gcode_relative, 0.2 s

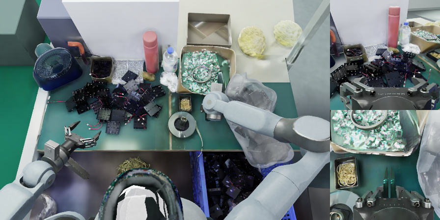R 553 -237 61, 34 -6 -94, -14 -99 1, 28. L 431 280 173, 80 -38 -47, -43 -90 0, 102. Camera -2 -41 1236, 43 1 -90, 0 -100 -1

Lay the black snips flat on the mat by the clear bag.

T1 G91 G1 X-33.9 Y-25.3 Z-1.2 A0.3 B-0.3 C2.4 S0.0
T2 G91 G1 X0.0 Y0.0 Z0.0 A0.0 B0.0 C0.0 S103.2
